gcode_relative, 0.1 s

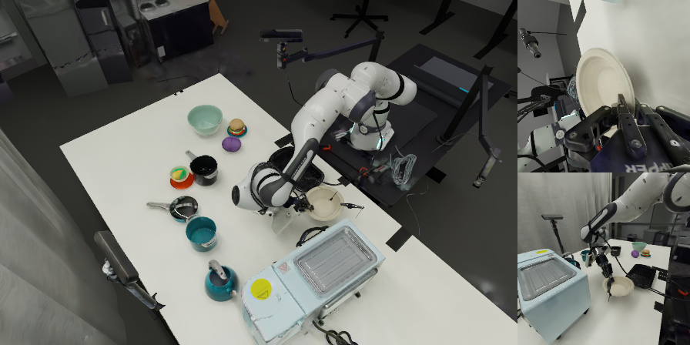R 512 97 54, -73 42 -54, 48 -25 -84, 13. Camera 1163 501 1219, -42 -45 -79, -73 68 0

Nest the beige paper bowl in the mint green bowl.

G91 G1 X0.2 Y-0.1 Z5.2 A0.0 B0.0 C0.0 S13.0
